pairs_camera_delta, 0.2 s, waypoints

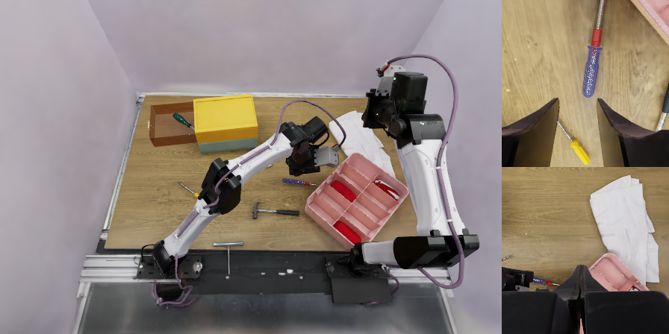R 333 -151 801, -4 -42 91, 100 -3 3, 0. L 170 7 986, 38 38 84, -5 92 -40, 38. Camera 961, 1 -49 -87

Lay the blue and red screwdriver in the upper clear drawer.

R: rotation rx=-0.1 ry=+0.0 rz=+0.0 | L: position x=+10 y=+20 z=+8 rotation rx=-2.6 ry=+2.9 rz=+6.0 grip=-1
